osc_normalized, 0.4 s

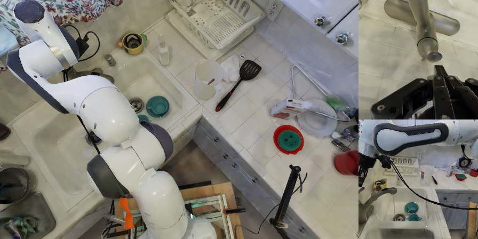R 738 379 292, 25 32 -91, -78 62 0, 1. Camera 198 -41 1003, 28 -5 -96, -15 -99 0

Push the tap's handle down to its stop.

[-0.040, -0.047, -0.106, -0.001, 0.004, 0.001, 0.98]
